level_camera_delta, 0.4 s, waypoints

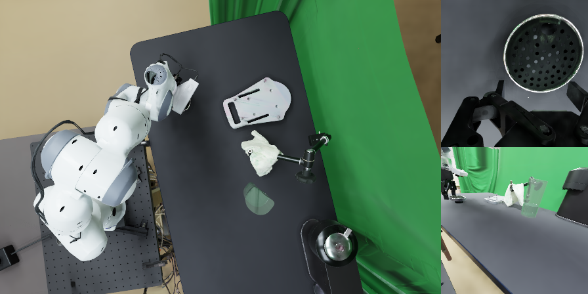R -205 1354 270, 0 100 1, -52 1 -86, 84. Camera 1379, 0 100 4, 100 0 0

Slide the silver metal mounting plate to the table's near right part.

R497432509499521500500
